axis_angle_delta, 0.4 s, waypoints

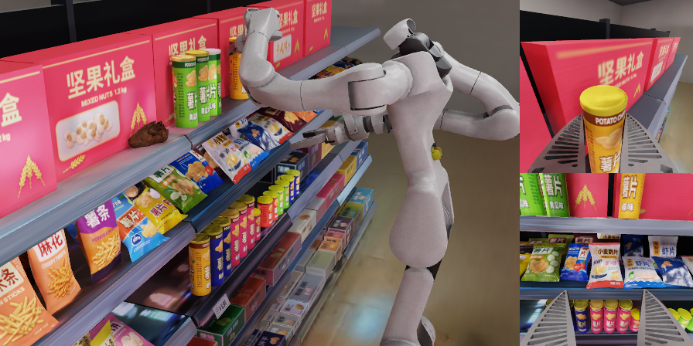R 363 -261 164, 94 -1 -34, 0 -100 3, 119. L 612 -331 439, 60 -71 -38, -76 -65 0, 68. Camera -270 1664 785, 35 -87 -34, -93 -38 0

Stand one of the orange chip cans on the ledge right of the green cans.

left position: 0.1 0.0 -0.1; rotation: -0.55 -0.83 0.00 0.3; gripper: 6.4
